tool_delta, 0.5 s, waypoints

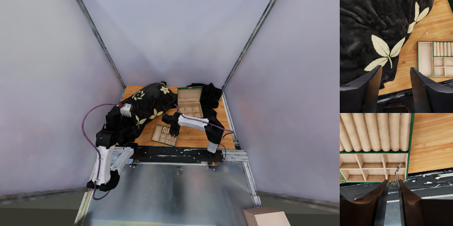R 15 865 306, 1 100 7, 96 1 -26, 18. L -265 661 343, 22 56 80, 97 -1 -26, 45. Camera 949, -2 86 51, 100 2 0

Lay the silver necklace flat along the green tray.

R501493497499500500497 L500500500500500500499
